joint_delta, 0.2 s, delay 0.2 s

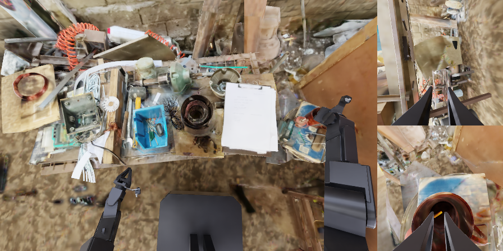R joints -63 26 29 -11 -40 -4 38, 660 -519 112, 53 -25 -81, -44 -90 0, 14. L joints -4 -38 -26 50 -48 31 19, 356 422 -76, 91 -22 -34, -33 9 -94, 21. Camera 374 99 885, 25 1 -97, 4 -100 0

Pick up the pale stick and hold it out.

R554535497353489439570499 L500499500500501500500501
